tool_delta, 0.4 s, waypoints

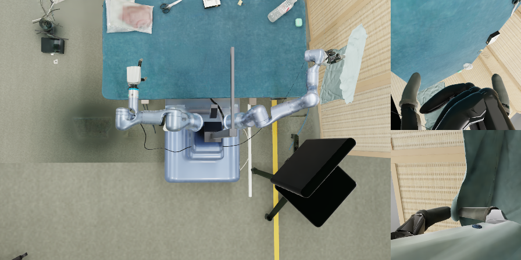R 883 1488 461, 97 -23 0, 23 97 5, 8, tips 0 100 110, -14 113 139, -27 84 109, -35 83 78, -49 86 64. L -218 1734 442, 67 57 48, -18 -50 85, 98, tips 30 66 140, 39 151 145, 49 71 98, 49 79 70, 61 81 55. Camera 1939, 6 100 4, 100 -6 0

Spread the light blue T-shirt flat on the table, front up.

R446470401490498503492t500500500
